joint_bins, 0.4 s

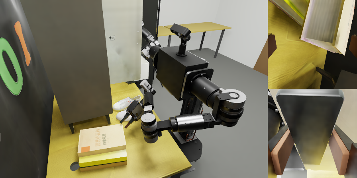R joints 55 16 1 -107 160 87 -27, 175 -391 549, 2 82 -57, 100 -2 0, 30. L joints 10 109 10 -95 149 -127 -31, 446 114 105, 83 33 -45, 42 16 89, 73. Camera 634 813 883, -28 -77 -56, -94 34 0

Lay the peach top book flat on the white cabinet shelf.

128 128 128 128 128 128 128 86 118 129 168 133 137 133 110 255
